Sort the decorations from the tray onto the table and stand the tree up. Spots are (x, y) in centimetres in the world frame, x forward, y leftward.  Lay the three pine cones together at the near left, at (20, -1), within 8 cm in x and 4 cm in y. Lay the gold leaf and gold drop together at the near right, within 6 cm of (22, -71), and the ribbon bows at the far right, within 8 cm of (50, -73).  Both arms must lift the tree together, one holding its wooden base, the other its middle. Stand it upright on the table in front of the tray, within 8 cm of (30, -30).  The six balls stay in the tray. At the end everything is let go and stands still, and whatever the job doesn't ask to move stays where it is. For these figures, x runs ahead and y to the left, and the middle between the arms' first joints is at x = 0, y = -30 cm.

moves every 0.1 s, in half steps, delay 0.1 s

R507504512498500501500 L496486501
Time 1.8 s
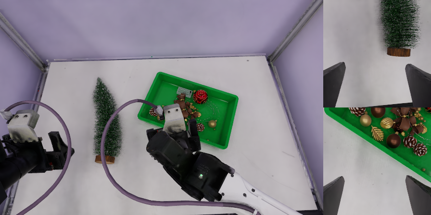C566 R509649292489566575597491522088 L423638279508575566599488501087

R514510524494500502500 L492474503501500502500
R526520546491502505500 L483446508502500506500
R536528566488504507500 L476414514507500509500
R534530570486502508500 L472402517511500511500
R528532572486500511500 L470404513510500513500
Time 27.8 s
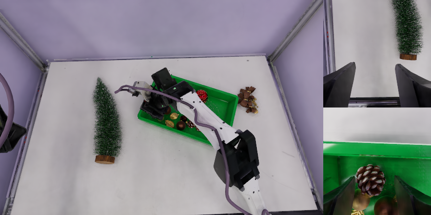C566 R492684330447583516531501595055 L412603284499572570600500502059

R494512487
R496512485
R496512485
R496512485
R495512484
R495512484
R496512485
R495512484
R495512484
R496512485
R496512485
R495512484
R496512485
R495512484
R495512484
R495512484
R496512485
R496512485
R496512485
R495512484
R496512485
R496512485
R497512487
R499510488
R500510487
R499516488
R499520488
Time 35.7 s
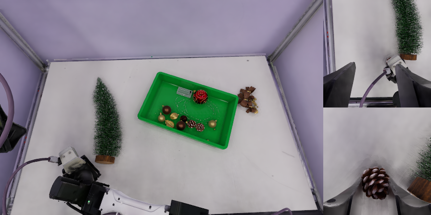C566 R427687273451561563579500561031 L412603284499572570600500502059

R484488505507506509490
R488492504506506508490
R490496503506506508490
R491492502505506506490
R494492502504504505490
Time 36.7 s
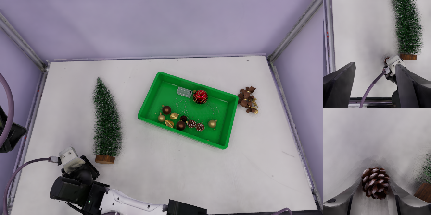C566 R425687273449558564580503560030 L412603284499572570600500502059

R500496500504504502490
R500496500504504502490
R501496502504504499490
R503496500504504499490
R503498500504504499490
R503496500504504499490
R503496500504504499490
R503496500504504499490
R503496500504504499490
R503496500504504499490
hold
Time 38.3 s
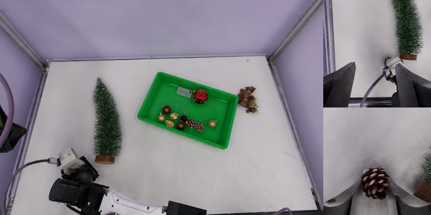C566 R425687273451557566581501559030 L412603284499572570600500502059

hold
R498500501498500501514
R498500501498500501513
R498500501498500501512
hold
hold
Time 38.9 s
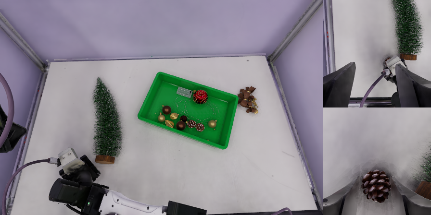C566 R425687273451557566581501559042 L412603284499572570600500502059

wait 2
R502482499
R504464499
R510422497501500504500
R516380495
R541346501501498507500
R535350503502498509500
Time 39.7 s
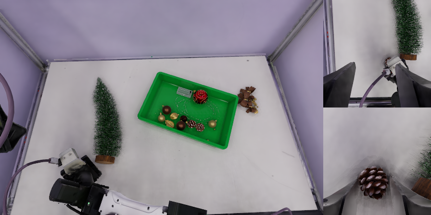C566 R427686273453559566581499559042 L412603284499572570600500502059

R553338509500496510500
R567382514498490504500
R593434518494486492500
R606462528492484486500
R575466527494486492500
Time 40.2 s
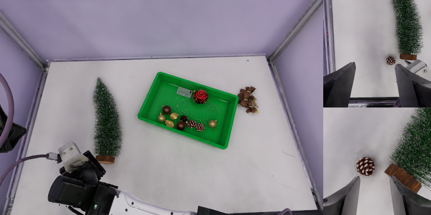C566 R437668273450559563579502561042 L412603284499572570600500502059

R570462524495484494500
R569458517495480497500
R586462516492478493500
R565454515496482498500
R566452522497482500500
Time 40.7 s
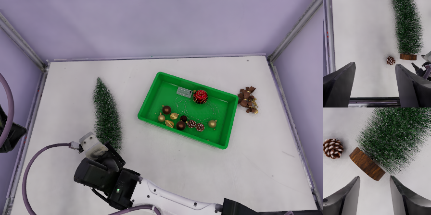C566 R453668278452567557576499565042 L412603284499572570600500502059

R572460517495480497500
R588472515492478493500
R572468514493482495500
R575468515495482494500
R577472511494478492500
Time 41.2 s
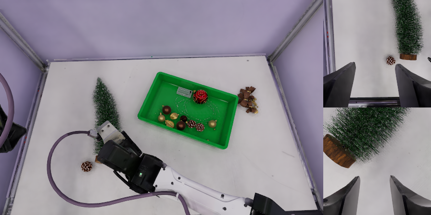C566 R466666284452571551572499569042 L412603284499572570600500502059

R593480508491476489500
R579480507494480492500
R580478508494480492500
R579478504492478493500
R592482504490476490500
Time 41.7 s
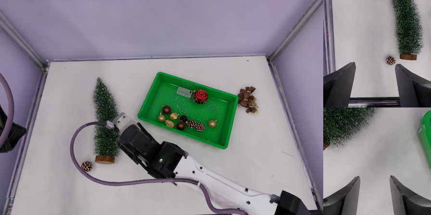C566 R479665289453576545567497574042 L412603284499572570600500502059

R579482504491480492500
R582482504493480491500
R581484500491476492500
R593486498490474490500
R580486498491478492500
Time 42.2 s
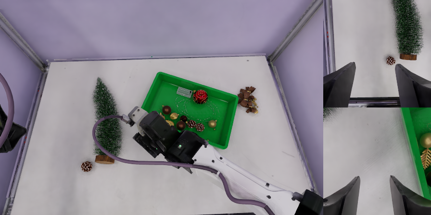C566 R493664293455581538561497579042 L412603284499572570600500502059

R580484498491478492500
R579486494491476492500
R590486495488474491500
R576482496491478495500
R576484499491478495500
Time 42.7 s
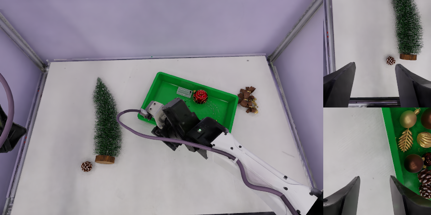C566 R509665298459586530556497583042 L412603284499572570600500502058

R570486501491474495500
R576486509491474495500
R555482508493480498500
R543492512496482501507
R527506509494482502507
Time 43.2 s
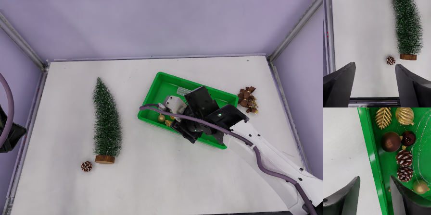C566 R524665303463589525551497586043 L412603284499572570600500502058

R526514513494484502505
R525514516494488502500
R521508514495490504500
R509498505498490507500
R502496503498490507500
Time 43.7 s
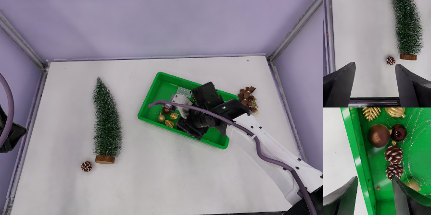C566 R529669306464591522547498588048 L412603284499572570600500502058

R501496504498492507500
R502500506498492507500
R503502510498494507500
R503500510499494508500
R500498513499494508500
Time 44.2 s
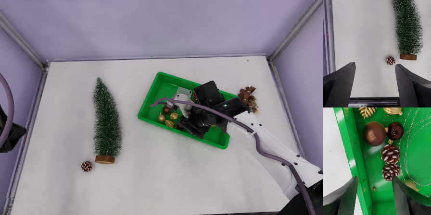C566 R531671308464591521546498589048 L412603284499572570600500502058

R496494508499494508500
R492490506500494510500
R491488502500494510500
R491486502500494510500
R491488502502494509500
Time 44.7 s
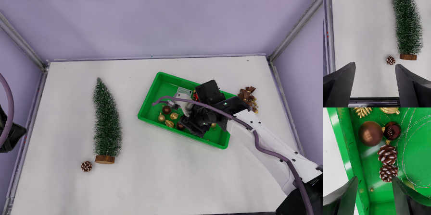C566 R532672309464591520547499588048 L412603284499572570600500502058

R494488502501494507500
R494488502501494507500
R493488501499494508500
R493488501499494508500
R493488501499494508500
R494488499499494508500
R494490499499494508500
R494490499499494508500
R494490499499494508500
R494490499499494508500
R494490499499494508500
R494490499499496506500
R494490499
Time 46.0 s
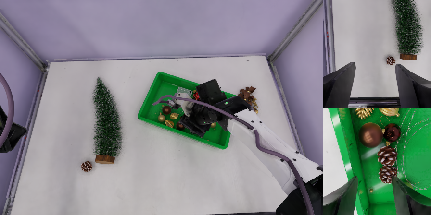C566 R531671309462590520545499589048 L412603284499572570600500502058

R496492498
R496496495
R498498494
R499498496
R499498496
R501498494
R499498493
R501510502
R502522509
R505536519
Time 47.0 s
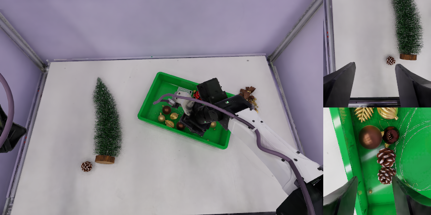C566 R531671310460590520544500590048 L412603284499572570600500502058

R505548529
R501534524
R499530521
R494526518
R494522515
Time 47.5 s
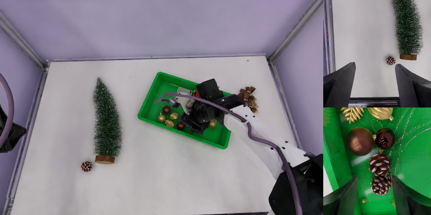C566 R532678313461590519545501590048 L412603284499572570600500502058

R496528508
R500530503
R500530500
R501530494
R503534490
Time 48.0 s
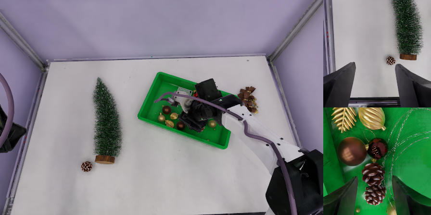C566 R531680316460589521544499590048 L412603284499572570600500502058

R503536488
R503538488
R503536488
R504530486
R504524486
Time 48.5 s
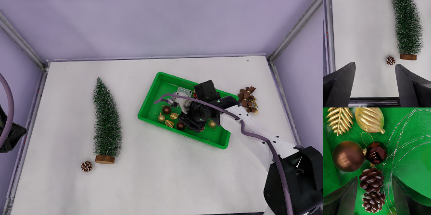C566 R530684317460589521544498590048 L412603284499572570600500502058

R504520486
R506520485
R505520483
R505520483
R505520483
R505520483
R505520483
R506518485
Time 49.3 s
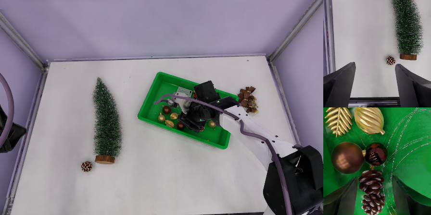C566 R530685317460589521544499590048 L412603284499572570600500502058

R503512490
R502504496
hold
hold
R500500500500500500460
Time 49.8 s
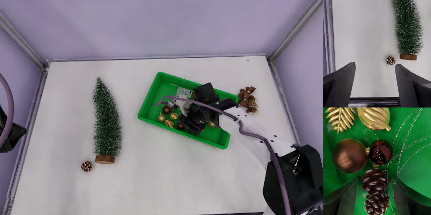C566 R531686315460590519544500590048 L412603284499572570600500502058

R500500500500500500460
R500500500500500500464
R500500500500500500474
R500502500500500500474
R500500500500500500474
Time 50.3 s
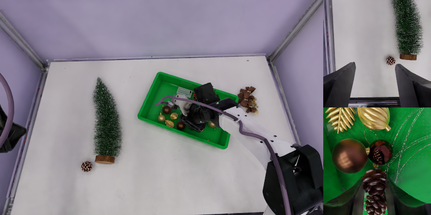C566 R531686315460590520544500590027 L412603284499572570600500502058

R500500500
hold
R500484500
R500468500
R500430500
R498392501
R494358505
R493342501
R467352475504504505490
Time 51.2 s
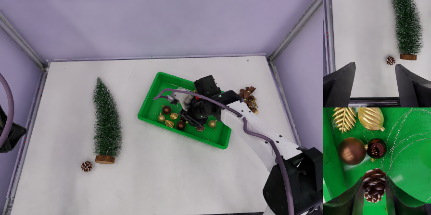C566 R530676317461590519544500590027 L412603284499572570600500502058

R442366452505508506490
R424402435507514509490
R408428432510518510490
R411450442513522510490
R447464468512522509490
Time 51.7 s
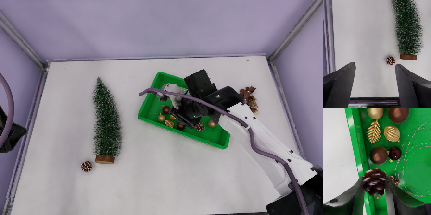C566 R518661310457588521546501589027 L412603284499572570600500502058

R447470478515526509490
R440466481517526512490
R425462473521528514490
R436456479520520512490
R433454479521522514490
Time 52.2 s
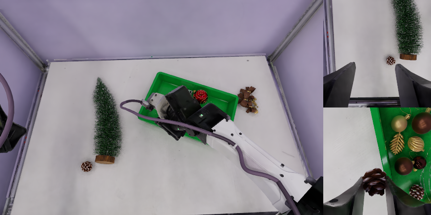C566 R506663301457586527554501584027 L412603284499572570600500502058

R435454485521526517490
R427458478522530518490
R440458481520524515490
R433456479521524517490
R432456482521526517490
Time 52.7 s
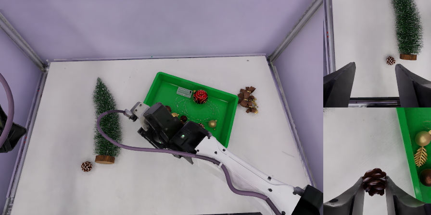C566 R493663294455583534560499580027 L412603284499572570600500502058

R423460477522528518490
R440464481520524515490
R436472479518524516490
R436480484517526515490
R426486477517528515490
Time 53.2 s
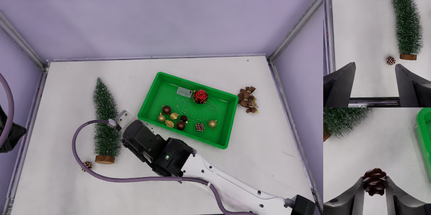C566 R481660288453577543566498575027 L412603284499572570600500502058

R438490483513524510490
R431486480514522512490
R426472487518526516490
R412462485522528521490
R426460490520524520490
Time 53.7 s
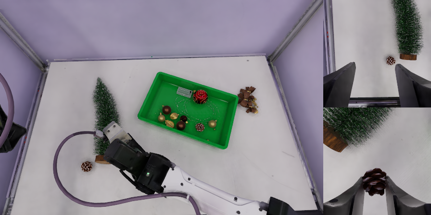C566 R470665281456575549572497570027 L412603284499572570600500502058

R424464484518524519490
R425466485518526519490
R414466481519528521490
R432468482518524516490
R431470478518524516490
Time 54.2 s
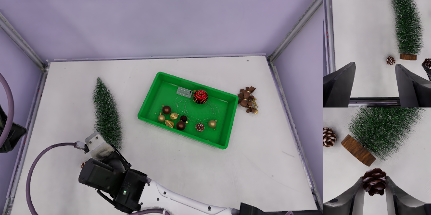C566 R456666274455569556577497564027 L412603284499572570600500502058

R431468480518526519490
R420466479519528521490
R441470480517524515490
R445482475516524513490
R446490476514526512490
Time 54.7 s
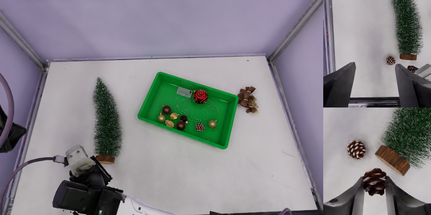C566 R442667268455563563581500559027 L412603284499572570600500502058

R437494478516528513490
R443518479515522509490
R455538482512518506490
R470538491511516504490
R476530501509514505490
